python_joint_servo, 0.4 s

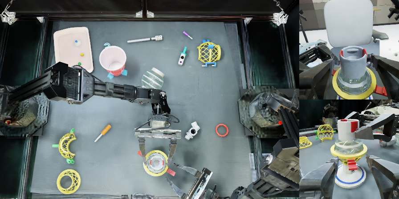R joints 61 41 18 -88 98 149, -225 -98 90, 56 82 8, 83 -56 1, 45. L joints 3 51 -19 -87 94 121, -193 -43 129, -100 5 -1, 5 100 1, 59. Camera -207 -15 934, 27 -1 -96, 0 -100 1
right.servo_j([1.057, 0.715, 0.313, -1.530, 1.704, 2.601])
right.gripper.move(0.045)
left.servo_j([0.053, 0.883, -0.328, -1.511, 1.634, 2.110])
left.gripper.move(0.059)

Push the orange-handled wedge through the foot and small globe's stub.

right.gripper.move(0.044)
left.servo_j([0.111, 0.892, -0.348, -1.486, 1.680, 2.098])
left.gripper.move(0.060)
